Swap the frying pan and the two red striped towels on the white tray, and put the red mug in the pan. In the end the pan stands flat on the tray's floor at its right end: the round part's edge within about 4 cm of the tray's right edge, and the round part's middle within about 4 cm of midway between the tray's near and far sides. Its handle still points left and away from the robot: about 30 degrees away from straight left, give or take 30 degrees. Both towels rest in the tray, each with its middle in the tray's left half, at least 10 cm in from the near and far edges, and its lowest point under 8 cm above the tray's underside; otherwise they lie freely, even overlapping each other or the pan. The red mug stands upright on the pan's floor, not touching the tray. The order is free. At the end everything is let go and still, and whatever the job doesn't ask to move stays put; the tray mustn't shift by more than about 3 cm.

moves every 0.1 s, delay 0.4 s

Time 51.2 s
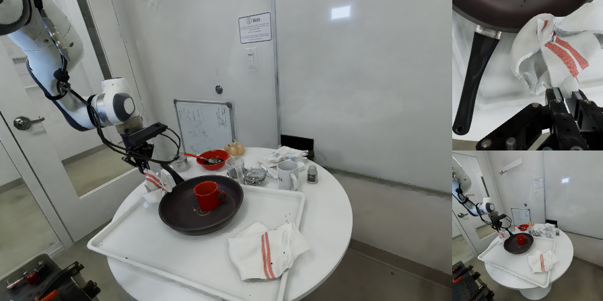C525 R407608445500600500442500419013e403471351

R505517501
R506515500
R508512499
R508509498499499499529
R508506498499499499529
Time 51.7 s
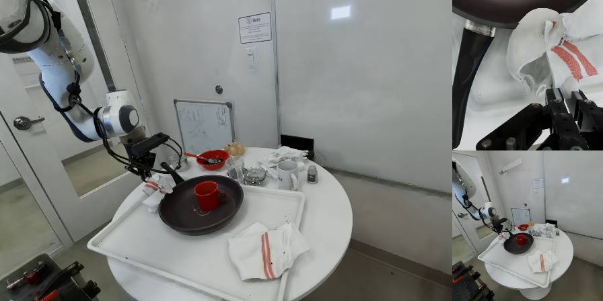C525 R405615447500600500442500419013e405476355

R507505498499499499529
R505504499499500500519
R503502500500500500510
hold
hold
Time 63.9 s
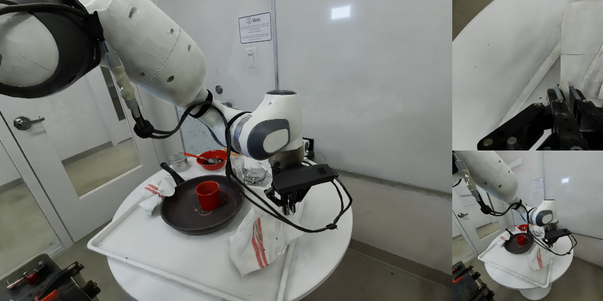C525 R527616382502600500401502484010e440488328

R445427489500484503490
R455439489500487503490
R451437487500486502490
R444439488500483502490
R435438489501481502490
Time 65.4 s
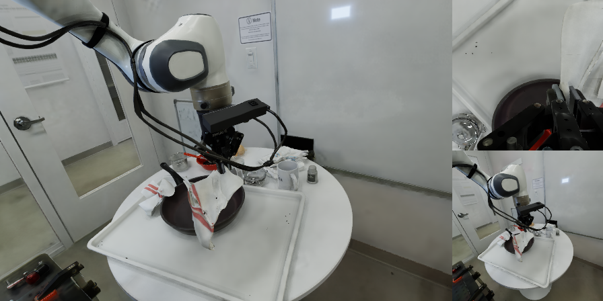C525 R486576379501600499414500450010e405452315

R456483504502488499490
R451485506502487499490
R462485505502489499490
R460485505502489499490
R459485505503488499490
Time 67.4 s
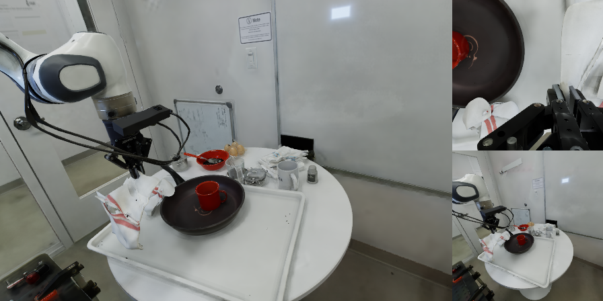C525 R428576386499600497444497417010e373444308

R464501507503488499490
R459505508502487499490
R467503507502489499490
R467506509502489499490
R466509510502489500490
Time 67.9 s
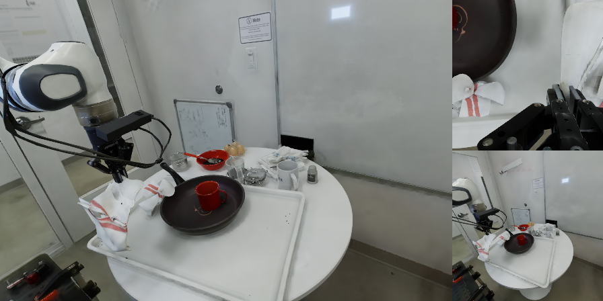C525 R414579388499600498454498411010e369444306

R461514513502488500490
R468511512502490501490
R476513522502492501490
R485514533502494501490
R489517542501495501490
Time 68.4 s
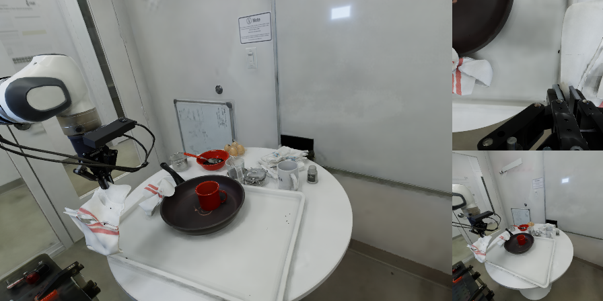C525 R401584390501600498466498406010e368444307

R496518550501497502490
R503519556
R509519559501500503490
R509514548500500503490
R510516547
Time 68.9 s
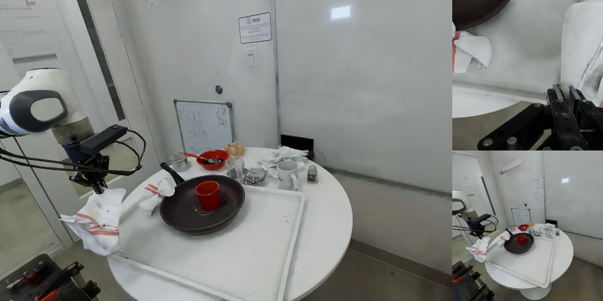C525 R394590395502600499474500403010e373445313

R511518547
R512521550
R509516541
R509519541
R510520541
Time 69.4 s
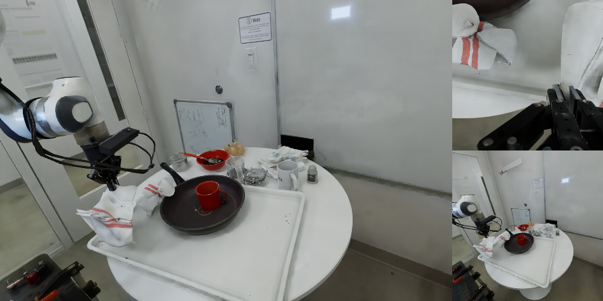C525 R396597409501600499475500403010e390451327

R511518540
R511518538
R511516535
R511513531
R511508527
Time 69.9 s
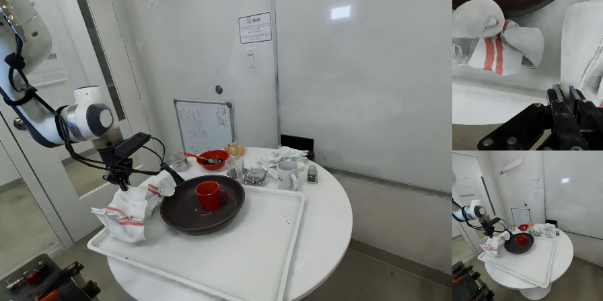C525 R398606420499600500475499403010e400459338

R510505523
R510503521
R509501519
R509500518
R509499517
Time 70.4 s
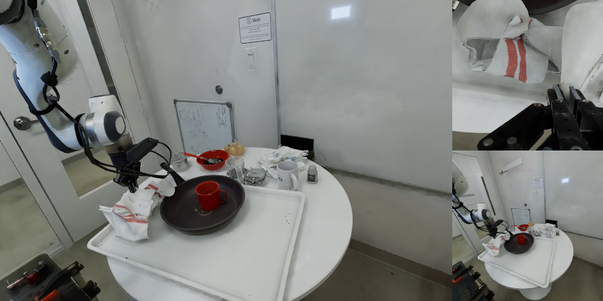C525 R400615429498600500475499403010e405467347

R509499517
R509497515
R508496513499500497530
R508495511499500497530
R508493510499500497529
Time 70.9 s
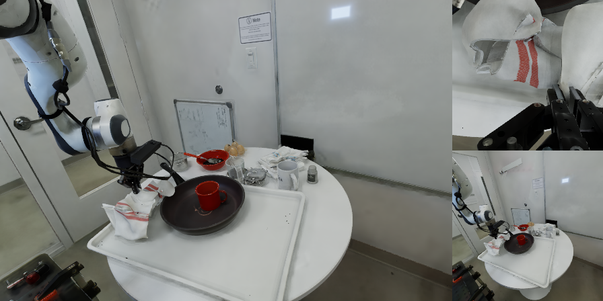C525 R400618431498600500475499403010e406471349

R508492510500500497519
R509492510500500497510
R509492510
R508492509
R505494505
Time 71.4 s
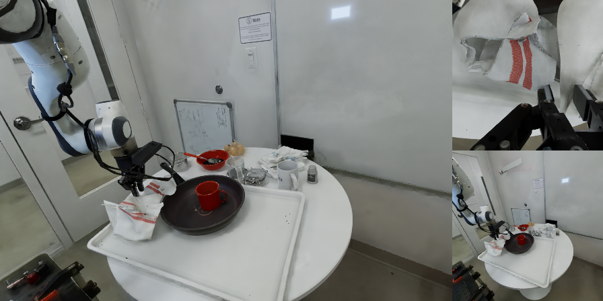C525 R400619432498600500475499403039e407472351

R502496502
hold
R500500498
R500500498
hold
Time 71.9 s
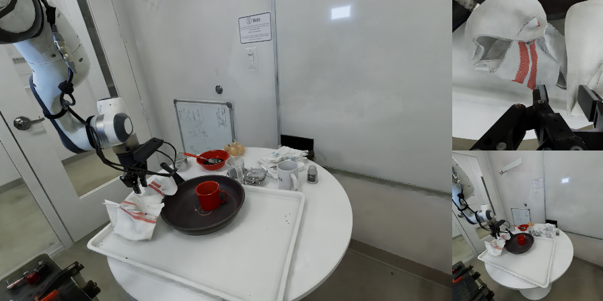C525 R403617435500600500475500403040e406472351

hold
hold
hold
hold
hold
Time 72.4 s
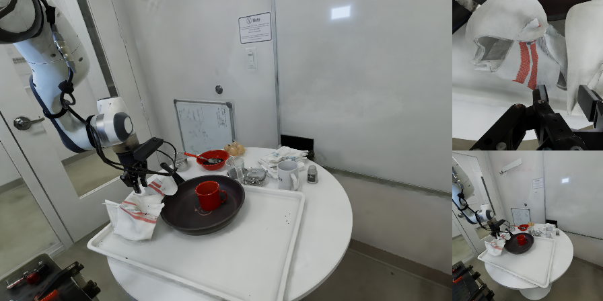C525 R403617435500600500475500403040e406472351

hold
R502488502500501500515
R505477506500503500515
R513475517500510500512
R520476528500518501500
R525484537500523502500
R527492541500525502500
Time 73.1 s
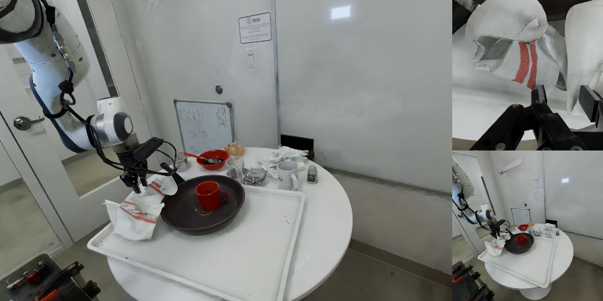C525 R403617435501600500474500403047e406472351

R520500534500519503500
R519507537500520503500
R519510540500521503500
R516509535499518503500
R517508536500517503500
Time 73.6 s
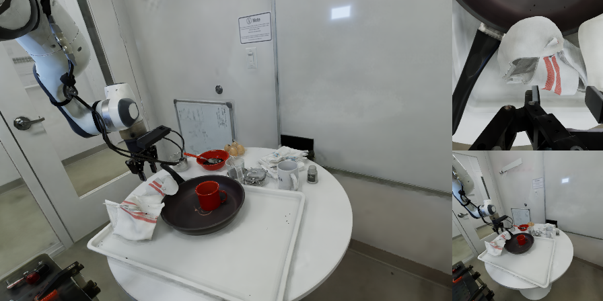C525 R412608444503600500454501411055e406472351

R516507535500517503500
R516507534500517503500
R512506528500513503500
R510507525500511503500
R509507522500510503500
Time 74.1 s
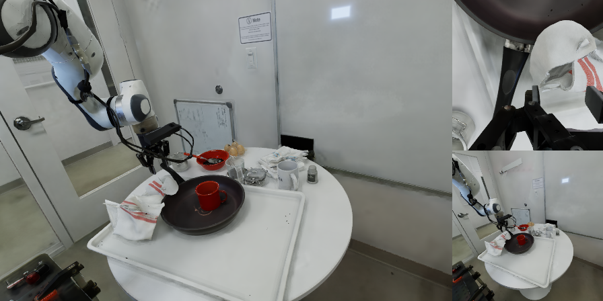C525 R420609455502600500434501425055e407479356

R508506520500509503500
R507506518500508503500
R506506517500507503500
R505505515500507502500
R505505515500507502500
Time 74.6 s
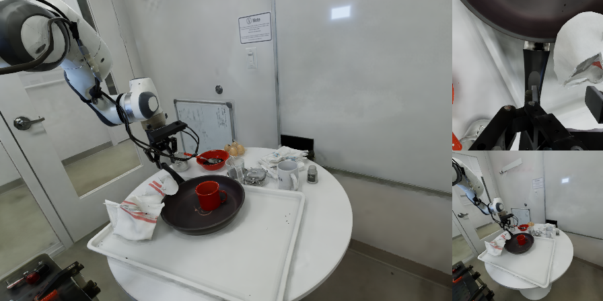C525 R424609461502600500425501434055e407484360

R505505514500506503500
R503505512500505503500
R502506509500503503500
R501506507500502503500
R499506506500502503500
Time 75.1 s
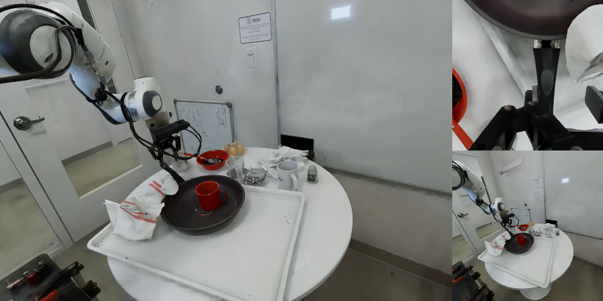C525 R426609465502600500420502439055e408487362

R499505506500502503500
R499504505
R500504505
R500503503
R500502502
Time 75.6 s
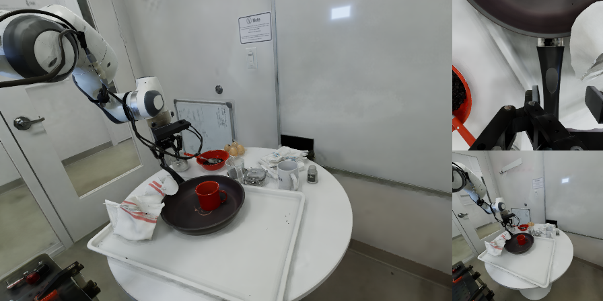C525 R427610466502600500419501442055e408489363

hold
hold
hold
hold
hold
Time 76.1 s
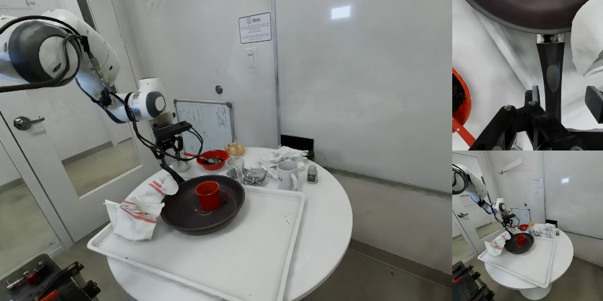C525 R427611467500600499418499443055e408491364

hold
hold
hold
hold
hold
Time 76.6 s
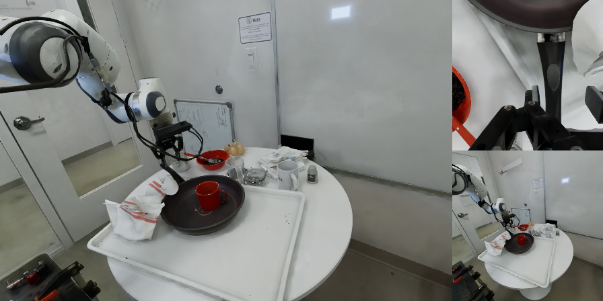C525 R427611468500600500418499443055e408491364

R497509503500499500495
R493518507500498500495
R489531512500496500500
R488540516500496499500
R491537517501497499500
R496536516
R501531515
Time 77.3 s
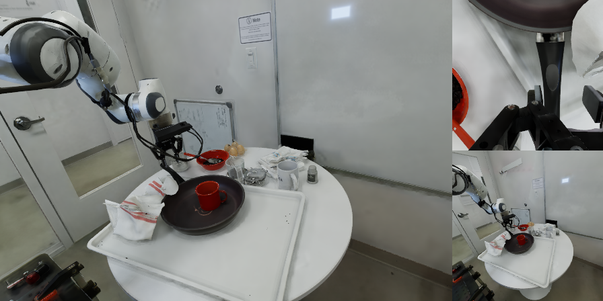C525 R426612468499600499419499441050e408492365

R505527514503499498500
R506520513503499498500
R506518512503499498500
R504518510503499498500
R504517509503499498500
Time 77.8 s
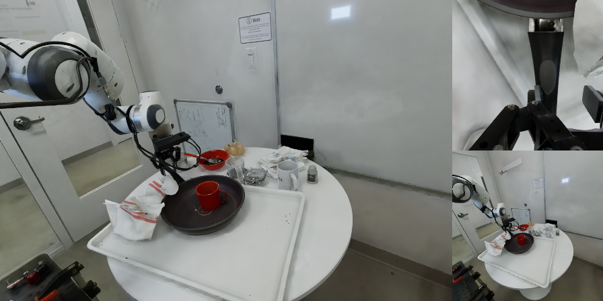C525 R421625469498600496421496439050e406501369

R504517509503499498500
R505516509503500498500
R505515509503500498500
R505512509504500498500
R504509510504499497500
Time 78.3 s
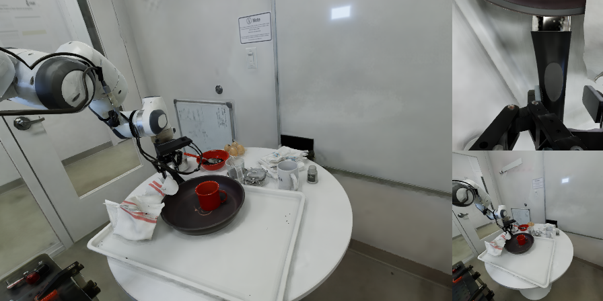C525 R421629470498600496421496439050e406505370

R504507509504499497500
R504506509503499497500
R504506508503500498500
R504507508503500498500
R504507507503500498460
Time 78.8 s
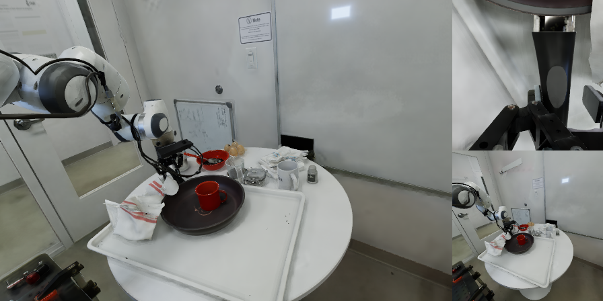C525 R422631470498600497421496439050e406507371

R502506505502501499460
R502504503501501499460
R501502503501501499464
R500502501501501500474
R500502501500501500474
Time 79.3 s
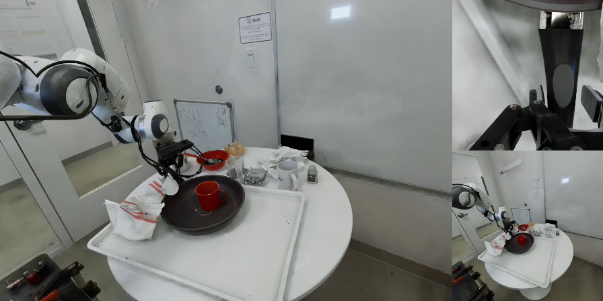C525 R422633472499600498421499438036e406508371

R500502501500501500474
R500502501
R499502501
R499502501
R499502500
R499502500
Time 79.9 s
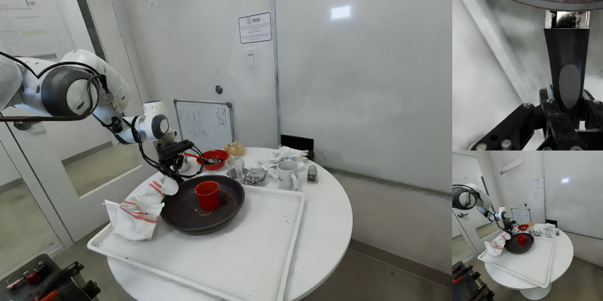C525 R423633472500600499421499438026e406508371

R498502500
R498502500
R498502500
R502496498
R506491496
R518491489500501500490
R530490482
R542490475500502500490
R550490469
R543490469
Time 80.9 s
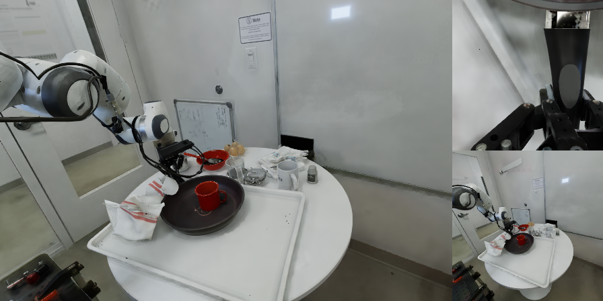C525 R424633472500600499420500439026e407509371

R541490465499499500490
R539490461
R531490463498498500490
R532490458498499500490
R533490454
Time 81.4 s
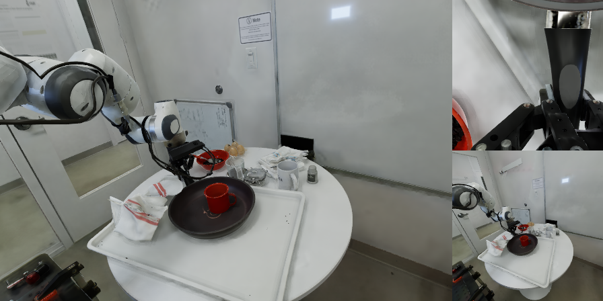C525 R438633468500600501417501444026e412508368

R529490456498499500490
R528490455497499500490
R524489456
R520489459497499500490
R516489461
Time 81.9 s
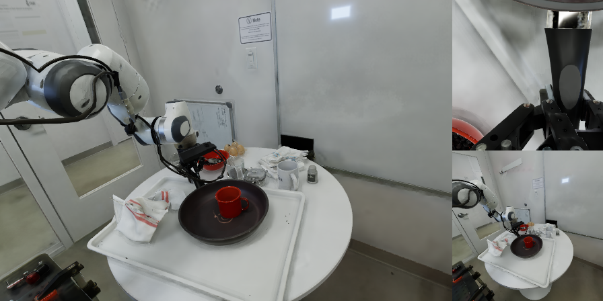C525 R448633462500600502416501446026e417506364

R513489464
R511489467
R510489469498498501490
R509489470
R509489470498499501490
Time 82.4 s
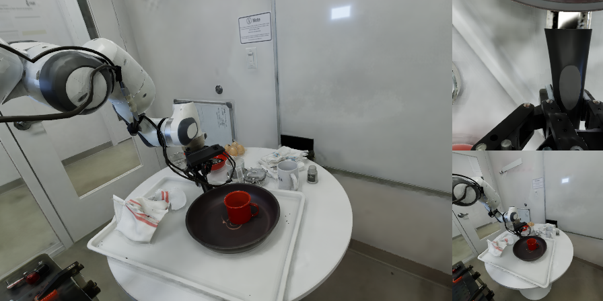C525 R456633454500600501415501448026e421503361

R509489470
R507489472
R504489475
R502489477498498500490
R501489479498498500490
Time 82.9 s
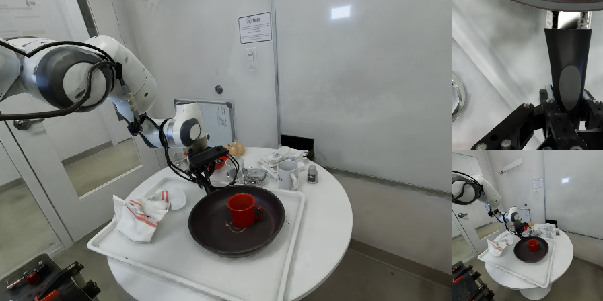C525 R459633451500600501414501449026e423502359

R501490479498498500490
R501490479498498500490
R500490481
R498490485
R496490490
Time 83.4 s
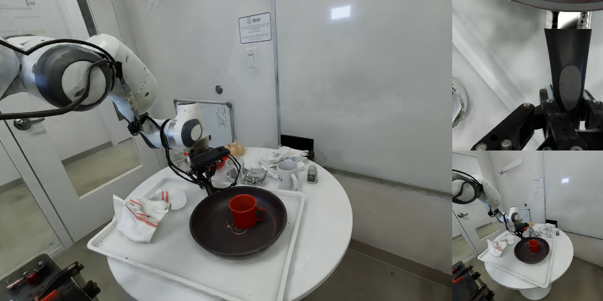C525 R460633449500600501414501449026e423501358

R493492496
R493495500
R494499502
R496502503
R497503504
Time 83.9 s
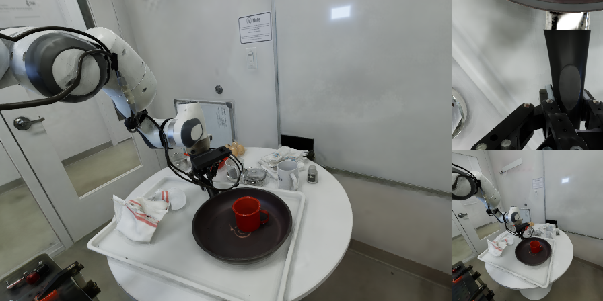C525 R462631444501600500415501447026e423497357

R497503504
R497503504
R497503504
R498503504
R499503504
R500503503
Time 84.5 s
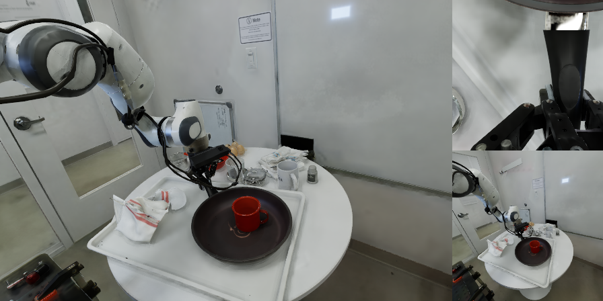C525 R461630443501600499415500447026e423495356

R501502503
R501502503
R502501503
R502501503
R502500503
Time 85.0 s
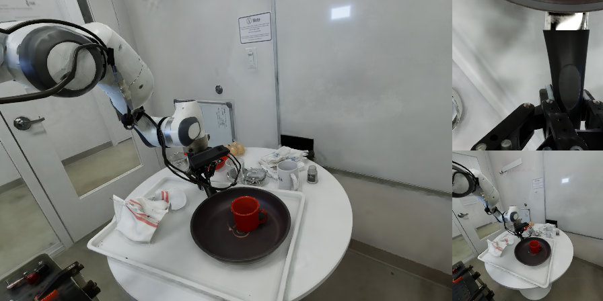C525 R460630443500600499415500447026e423495357

R502500502
R501499502
hold
hold
hold
hold
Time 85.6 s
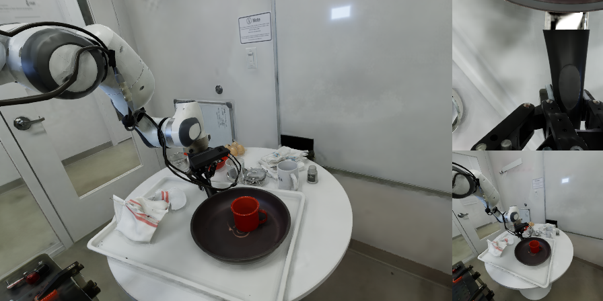C525 R461631444500600500415500448026e423496357

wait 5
R501503498
R501505498
R501506498
R501507498
R501506498499499500532
R501506498499499500532
R501505498499499500532
R501505497499499500523
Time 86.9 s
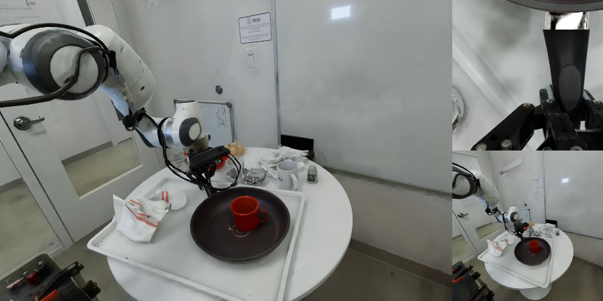C525 R460631445500600500415500448026e423497357

R500507495499499500514
R500508494499499500505
R500508494
R501507495
R502504496
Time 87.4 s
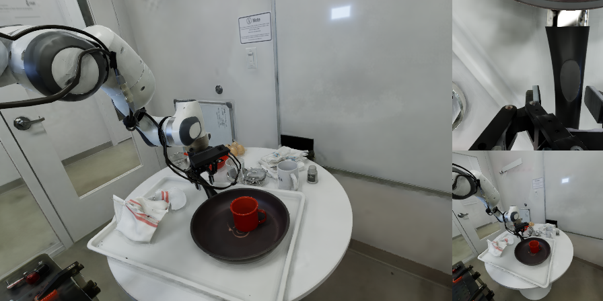C525 R460630446500600500415500448058e423497357

R503502497
R503499499
R502499500
hold
R500482501
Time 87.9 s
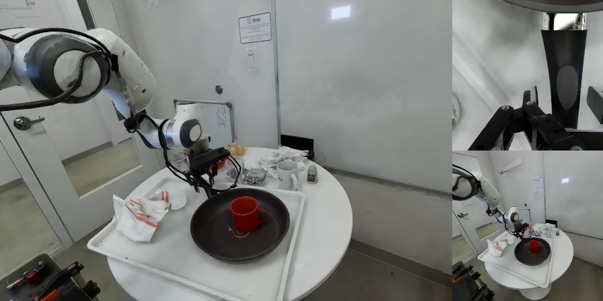C525 R460633444499600499415499448058e423498357

R500465501
R499445498501500500530
R495429493500500501530
R488421483499500502527
R483418475498500502517
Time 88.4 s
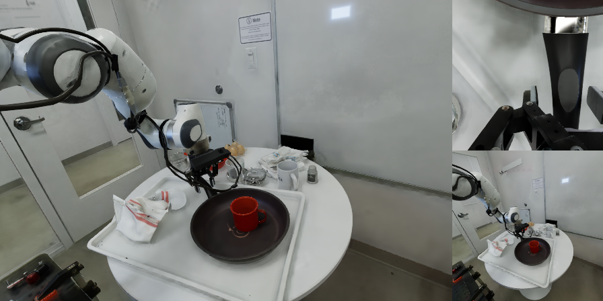C525 R461632444500600499415500447058e423497357

R479424470498501503508
R477430467498501503500
R479452471498501503500
R482472477498500503500
R484489483499500503500
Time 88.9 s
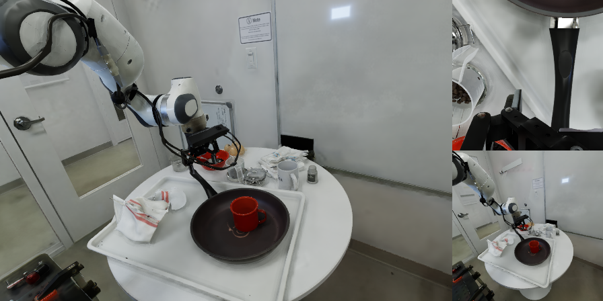C525 R463606445503600501415503447088e420483351

R486498488499500504500
R487500491499501504500
R489498493500501503500
R492496495
R494495496
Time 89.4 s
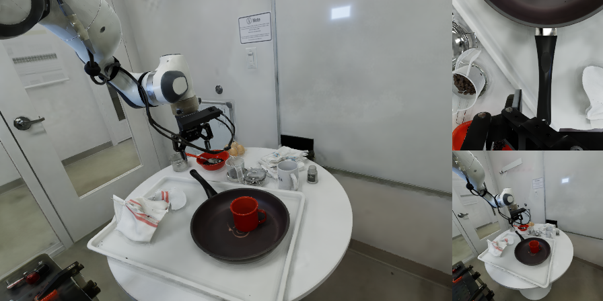C525 R460594440503600500415502447088e416472344

R497496498
R499497499
hold
hold
R501502501
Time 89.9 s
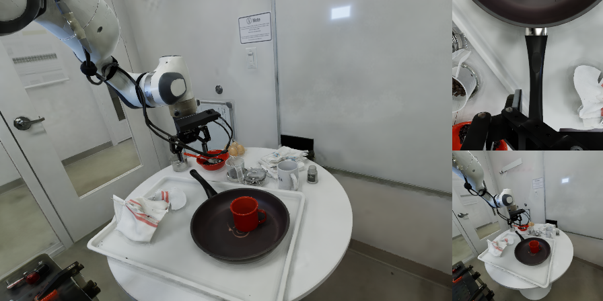C525 R457594438500600499415500448088e415471343

R501502501
R501502501
R501502502
R501502502
R501502502
R501502502
R501502502
R501502502
R501502502
R501501502
R501501502
R501500502
R501500502
R502500502
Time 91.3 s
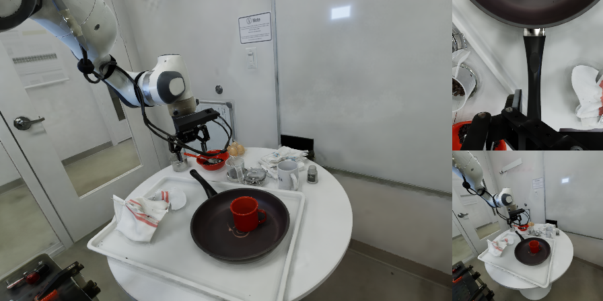C525 R457594437500600499415500448088e415470343

R502500502
R502500502
